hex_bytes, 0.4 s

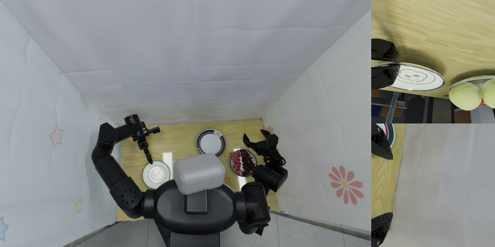R 393 1129 313, -19 57 80, 97 -1 23, 92. L -202 1338 160, 33 54 -77, 22 -84 -49, 4. Camera 1373, 1 95 30, 100 -1 0

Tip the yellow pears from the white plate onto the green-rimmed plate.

8008008008008008000007FF7A8839800800800FFF
